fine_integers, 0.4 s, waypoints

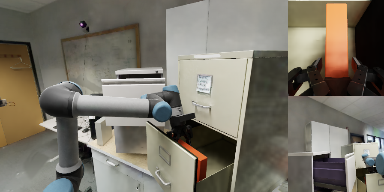R 409 -386 339, -19 -31 -93, -86 51 0, 62. Camera -200 -565 749, 82 52 -24, 53 -85 -4
40910,-38608,33922,13858,-24387,2557,6157

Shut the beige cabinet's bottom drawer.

39267,-35857,44428,14235,-25124,3827,2104
